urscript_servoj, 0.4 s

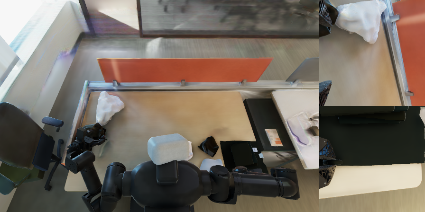R joints 124 -83 -58 -126 -165 -51 -25, 115 -570 22, 3 -38 -92, -100 1 -4, 9. L joints 11 16 45 -132 -17 55 -81, 383 440 258, 76 -32 -57, -40 -92 -1, 92. Camera -134 37 1366, 55 -1 -83, -1 -100 1
servoj([2.1667, -1.4439, -1.0119, -2.2036, -2.8799, -0.8914, -0.4332]) # right
rq_move(231) # right
servoj([0.1971, 0.2794, 0.7891, -2.3119, -0.3007, 0.9549, -1.4146]) # left
rq_move(0) # left

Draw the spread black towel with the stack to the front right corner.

servoj([2.1757, -1.4289, -0.9955, -2.2150, -2.8903, -0.8894, -0.4106]) # right
rq_move(255) # right
